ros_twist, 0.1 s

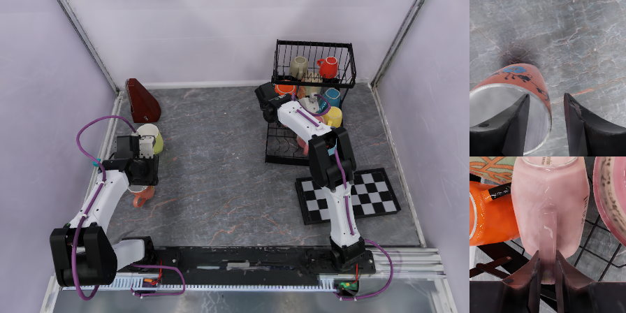R 514 -169 99, 55 -54 -64, -83 -27 -49, 14. L 253 314 89, 45 -2 -89, -5 -100 -1, 36. Camera -154 -20 965, 49 5 -87, 1 -100 -5

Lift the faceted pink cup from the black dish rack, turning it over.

right_twist: {linear: {x: -0.012, y: 0.006, z: 0.022}, angular: {x: -0.02, y: 0.05, z: 0.02}}
right_gripper: {position: 0.000}
left_twist: {linear: {x: -0.004, y: -0.005, z: 0.034}, angular: {x: -0.02, y: 0.04, z: 0.01}}
left_gripper: {position: 0.036}
